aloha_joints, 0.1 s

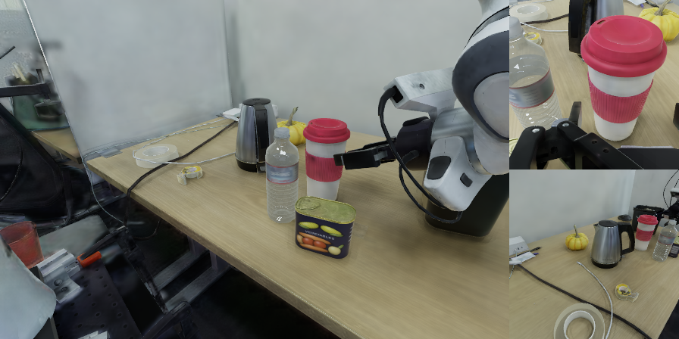R joints -9 51 -39 -92 76 74 31, 565 -174 138, 19 89 -42, 98 -22 -1, 87. Camera 116 -400 355, 59 67 -46, 74 -68 -5
[-0.154, 0.890, -0.676, -1.613, 1.327, 1.298, 0.536, 0.99]

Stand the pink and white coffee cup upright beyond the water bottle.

done
